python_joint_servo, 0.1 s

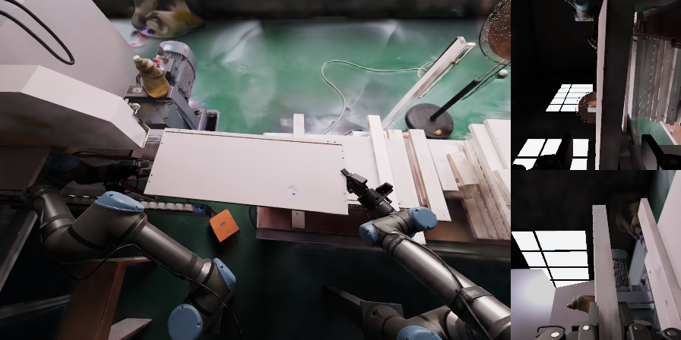R joints -69 -101 -126 -132 249 -90, 575 -196 363, 76 64 0, 0 -1 -100, 19. L joints -32 -146 -50 -165 46 -90, 550 650 365, 17 -98 0, 0 0 -100, 62. Camera 231 125 1150, 39 7 -92, 7 -100 -4
right.servo_j([-1.211, -1.763, -2.201, -2.306, 4.348, -1.573])
right.gripper.move(0.019)
left.servo_j([-0.558, -2.543, -0.880, -2.883, 0.811, -1.562])
left.gripper.move(0.062)

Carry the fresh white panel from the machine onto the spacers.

right.gripper.move(0.000)
left.servo_j([-0.581, -2.503, -0.957, -2.845, 0.790, -1.561])
